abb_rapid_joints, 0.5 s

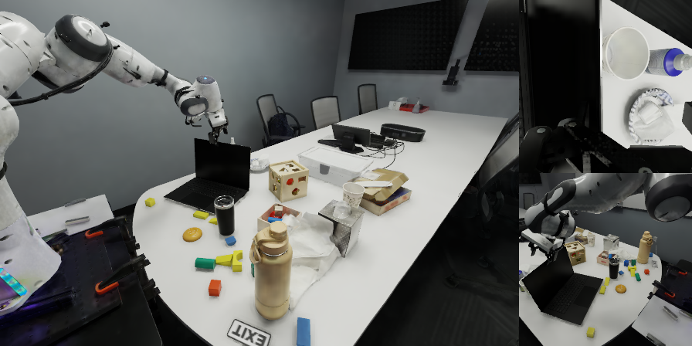R joints 54 63 -37 -74 70 144 51, 739 405 232, 33 36 -87, 82 34 46, 88. Camera 186 -574 585, 57 69 -44, 77 -64 -1
MoveAbsJ [53.6,63.2,-37.4,-73.6,70.0,144.3,51.0], vmax, fine, tool0;
g_MoveTo 88.3;

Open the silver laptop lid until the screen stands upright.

MoveAbsJ [52.1,64.8,-37.4,-70.5,68.7,141.8,52.5], vmax, fine, tool0;
